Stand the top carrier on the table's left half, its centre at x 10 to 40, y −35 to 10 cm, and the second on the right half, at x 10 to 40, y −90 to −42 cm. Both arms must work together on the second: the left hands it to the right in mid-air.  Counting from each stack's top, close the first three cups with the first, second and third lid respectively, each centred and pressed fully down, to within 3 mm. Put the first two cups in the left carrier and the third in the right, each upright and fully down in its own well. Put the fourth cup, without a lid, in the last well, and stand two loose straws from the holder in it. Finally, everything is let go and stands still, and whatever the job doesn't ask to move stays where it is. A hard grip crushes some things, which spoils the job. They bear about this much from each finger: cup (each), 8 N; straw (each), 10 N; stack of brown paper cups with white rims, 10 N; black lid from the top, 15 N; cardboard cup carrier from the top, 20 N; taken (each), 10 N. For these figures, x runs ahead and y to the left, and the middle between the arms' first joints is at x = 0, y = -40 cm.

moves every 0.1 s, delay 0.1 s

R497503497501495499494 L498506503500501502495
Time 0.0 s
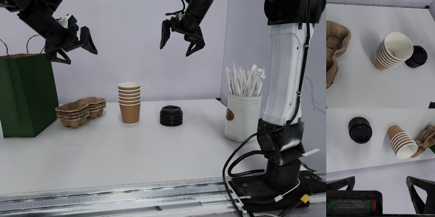C518 R509515449461578550408473471093 L437518432535562570593466484093

R493507493502490498494 L495512505499502504495
R490510490504484496487 L490525511498505508482
R488507490506481497491 L486534516497508511485
R487499491508481498494 L484536519498508512491
R485495491510480500491 L484537520498510512483
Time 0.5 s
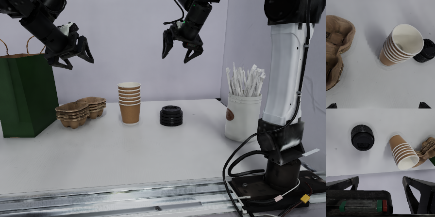C518 R509523447462581544410478463079 L434525434533567566594472482075

R484492490510480500491 L487535520499511512483
R482494488510479500494 L488534522500512512489
R484491491509483501500 L491524518502510509500
R484493490509483501491 L491525518502510509478
R484493490509482501491 L491525519502510509478
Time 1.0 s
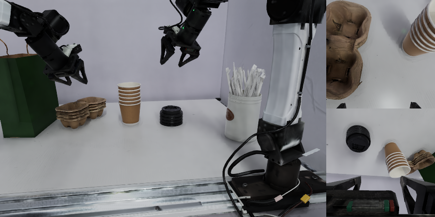C518 R506526444457581540418483446069 L427541440527576559596486474055

R483494489509480501494 L489530524501511510486
R484492490508483501500 L490525521501509508500
R484493490508483501491 L495524524502507507500
R484494490508483501491 L502518527504506504500
R484496489507483501494 L506516530505506503500
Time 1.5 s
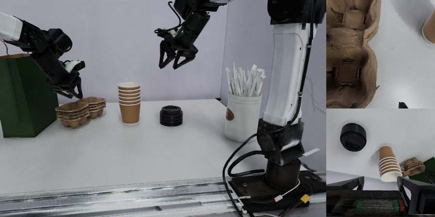C518 R504528442453581536427488433056 L423554445523582553594496466037

R485495490507484501500 L506513532505505502500
R488492492506487502500 L504499527506503500500
R486495490507485502482 L504487522507502498500
R485498489507483501482 L504480517507502497500
R484500487507481500489 L505479516507501497500
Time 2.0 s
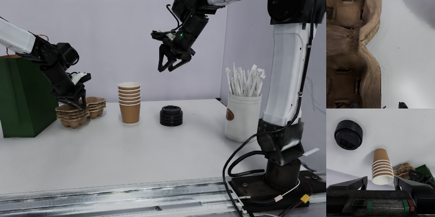C518 R501530439451581532437492423041 L424564449521584550593500462037

R485495490506484501500 L504481515507501497500
R486494492506486502500 L503482514506501497500
R487496492505487502500 L503485512505501497500
R486498491505486501500 L501489508504500498500
R485500490504486501500 L501495504
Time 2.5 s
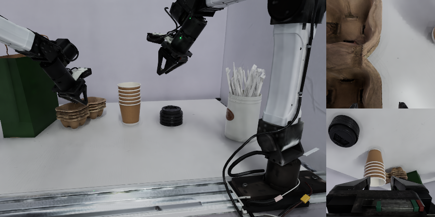C518 R499532437448581528448496414036 L425560453523581554592499462037

R485501491504486501500
R487501492503488501500
R489501494502490501500 L500501498
R490501496501493502500 L500501498
R491501496501494502500 L500501498
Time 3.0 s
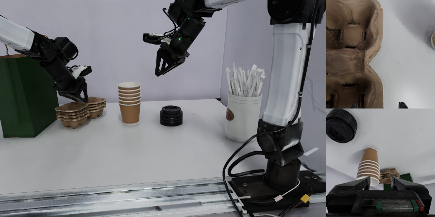C518 R498532435447581525457500410036 L425559454524580555592499462037

R491500496500495502500 L500501498
R491499496500496502500 L500501498
R492499497500497502500 L500501498
R494498499501498502500 L500501498
R497498501 L500501498
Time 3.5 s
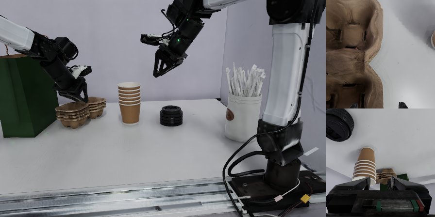C518 R496533434445581523461499408036 L425559454524580555592499462037

R499498501 L500501498
L500501498
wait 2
L499501499
L499507499
L499512499
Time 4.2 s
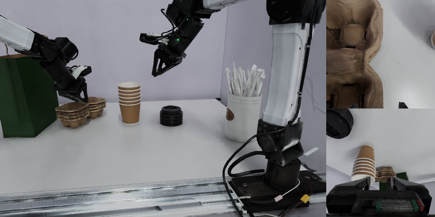C518 R495532434444580523462500408036 L425559453524580555592499462037

L499513499
L500512501
L501510502500501500500
L501511503
L501513502
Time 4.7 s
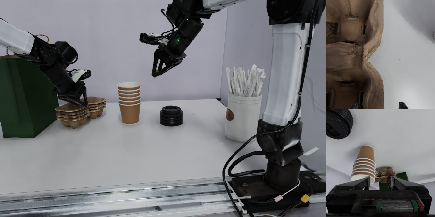C518 R495532434444580523462500408036 L424562453524580555592499462037

L501517501
L501519500
L501517501
L501515501
L501514501
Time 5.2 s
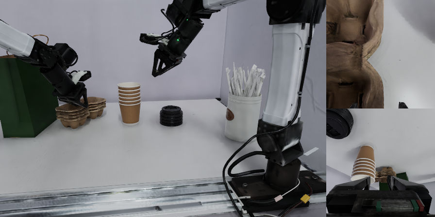C518 R495532434444580523462500408036 L424563453524579556592499462037

L501513500
L501513500
L501513500
L501513499
L500508499
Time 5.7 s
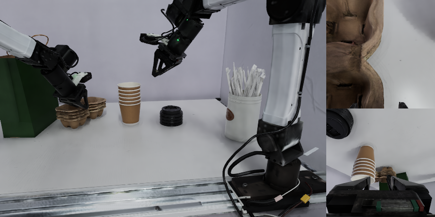C518 R495532434444580523462500408036 L424566453524580555592499461037

L501502500
L501498501
L501498501
L500498501
L500498501
hold
L500498501
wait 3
L500498501501500499471
L500498501501500499471
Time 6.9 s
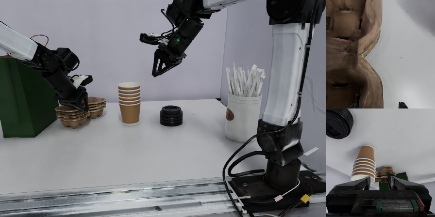C518 R495532434444580523462500408036 L425567453524581554592499461032

L500498500501500499482
hold
hold
hold
hold
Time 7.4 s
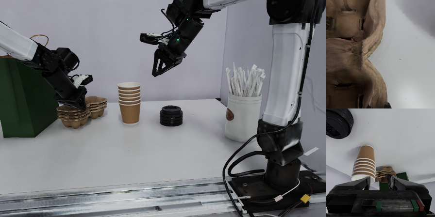C518 R495532434444580523461500408036 L425567453524580555592499460010

hold
hold
L498500499
L498500499
L499500499
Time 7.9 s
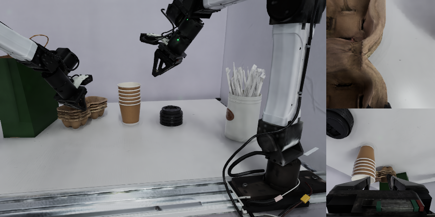C518 R495532434444580523461500408036 L425567453525580555592499460010

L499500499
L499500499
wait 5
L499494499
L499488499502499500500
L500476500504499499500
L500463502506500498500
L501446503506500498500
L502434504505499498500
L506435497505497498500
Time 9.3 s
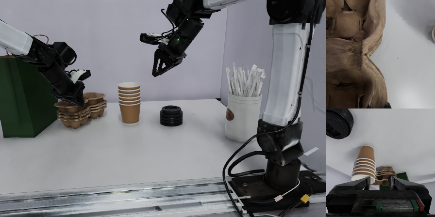C518 R495532434444580523461500408036 L424561452525579556592499460009

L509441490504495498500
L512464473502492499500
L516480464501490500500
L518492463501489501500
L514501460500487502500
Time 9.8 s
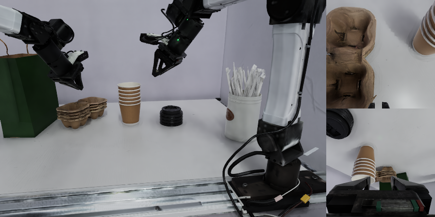C518 R495532434444580523461500408036 L428545444525577558593497464006

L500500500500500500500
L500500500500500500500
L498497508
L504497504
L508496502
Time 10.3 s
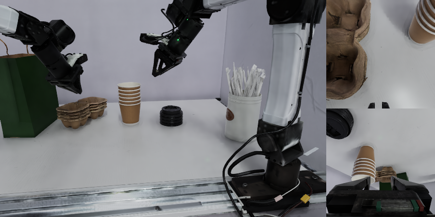C518 R495532434444580523461500408036 L428547438522579557595496468006

L508496502
L506499506502502500506
L504501509502502501506
L498508520502504502529
L495514528502505502525
L495516530502505502516
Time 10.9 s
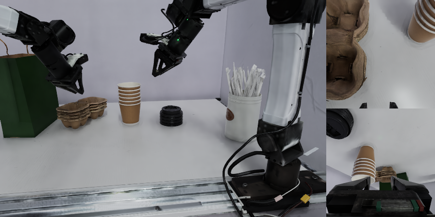C518 R495532434444580523461500408036 L428548439523580556594497465028

L498515532503504501500
L506510529504503500500
L511505528505503499500
L511504527505502498500
L508504524504502498500
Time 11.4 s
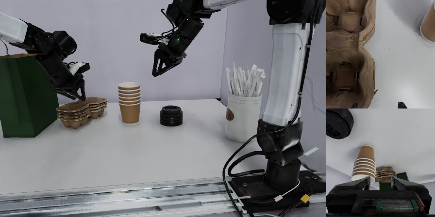C518 R495532434444580523461500408036 L426555445522581554593499463036

L506503523504501499500
L506502522504501499500
L506502522505501499500
L506503521504501499500
L505502520504501499500
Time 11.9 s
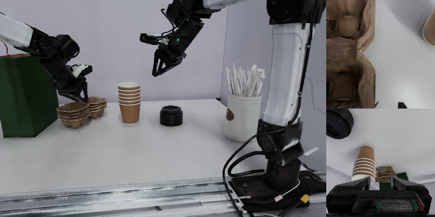C518 R495532434444580523461500408036 L427558448523581554592500462036

L505500518504500499500
L505498516504500498500
L505496514504500498500
L505497514504500498500
L504497514504500499500
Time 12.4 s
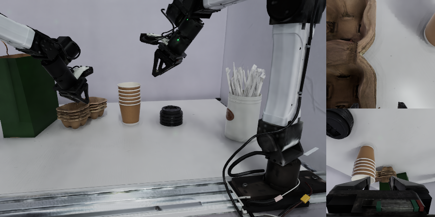C518 R495532434444580523461500408036 L427559450523581554592500461036

L504498512503500499500
L502499508
L501499504
hold
hold
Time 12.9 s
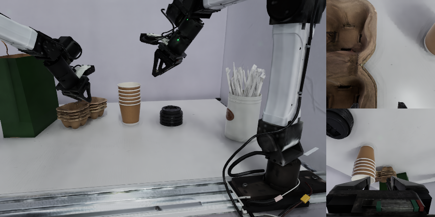C518 R495532434444580523461500408036 L428558453524579556592500461036

hold
L499502499
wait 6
L498505499
L497509499
L496514498
L496518498
L495522495
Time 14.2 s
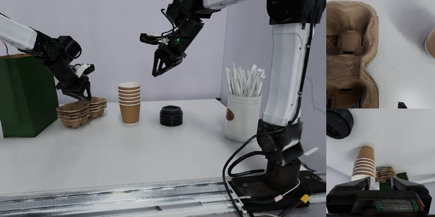C518 R495532434444580523461500408036 L428558454524578557592500462036

L496520495498501501500
L498518496
L499516496
L499517496
L499519495
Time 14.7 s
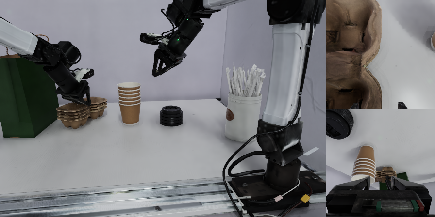C518 R495532434444580523461500408036 L427562454524579557592500461036

L499517495
L499514495
L499511495
L499509495
L499509494
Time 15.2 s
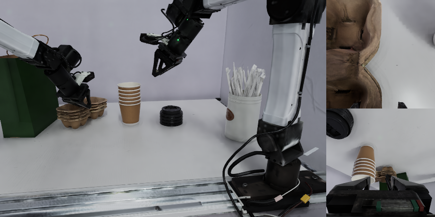C518 R495532434444580523461500408036 L427565454524579557592500461036

L498508494
L499505496
hold
hold
hold
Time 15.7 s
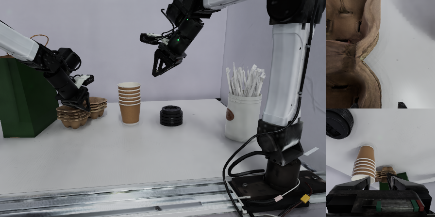C518 R495532434444580523461500408036 L426567453524580556592500461036

L500499500500500500472
L500499500500500500472
L500499500500500500482
hold
hold
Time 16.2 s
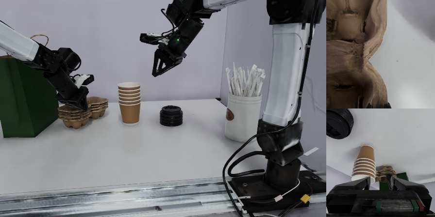C518 R495532434444580523461500408036 L426567453524579556592500461009

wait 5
L500494500500500499500
L501488500502500499500
L501476501504500498500
L501463501505500497500
L501445501505500497500
L502427501505500497500
L505423495506498497500
L507428487506496497500
